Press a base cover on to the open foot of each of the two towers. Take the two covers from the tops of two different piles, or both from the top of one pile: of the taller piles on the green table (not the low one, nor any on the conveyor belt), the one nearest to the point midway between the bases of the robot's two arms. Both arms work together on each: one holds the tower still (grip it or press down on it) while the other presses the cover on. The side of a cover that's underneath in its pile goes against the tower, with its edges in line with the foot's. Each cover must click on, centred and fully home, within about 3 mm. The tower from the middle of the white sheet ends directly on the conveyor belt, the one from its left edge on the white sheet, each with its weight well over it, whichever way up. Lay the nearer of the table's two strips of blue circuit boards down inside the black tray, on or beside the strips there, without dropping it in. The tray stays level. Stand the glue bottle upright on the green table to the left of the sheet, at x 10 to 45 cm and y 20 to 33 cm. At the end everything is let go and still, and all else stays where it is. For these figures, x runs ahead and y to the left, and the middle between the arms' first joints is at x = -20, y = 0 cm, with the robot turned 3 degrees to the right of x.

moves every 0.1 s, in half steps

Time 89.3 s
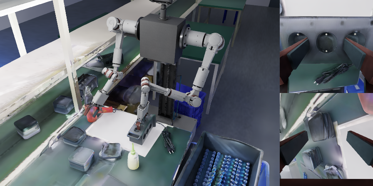C534 R411764560446576463553565555077e456743667 L501767543491599514544491589064e585722551

R483506480495502496500 L500508500
R483508480495502496500 L498510501500496500490e509498491
R483508480495502496500 L498508501e509496491
R481508481494504494500 L502508499
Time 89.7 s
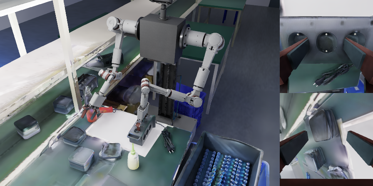C534 R408765555448576461556565552077e455743665 L501769543491599514543491590064e586722550

R483508480494502494500 L500508500
R489504488 L498506501
R492512493 L498504501
R491520491499502498500 L500506500
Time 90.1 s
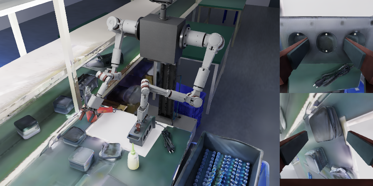C534 R406767552450576459558565550077e453742664 L500771543491599514543491590064e587722550

R488522490 L500508500
R488522490 L500508500
R488522490499500498500 L500508500
R492516493 L500504500
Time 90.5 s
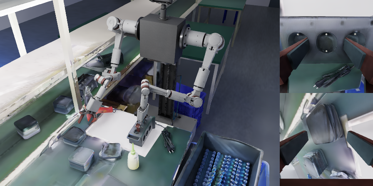C534 R403772550451577459559564549077e452742664 L500771543491599514543491590064e587722550

R495506498 L500502500498498501515
L500502500498498501515
L500500500500500500512
hold
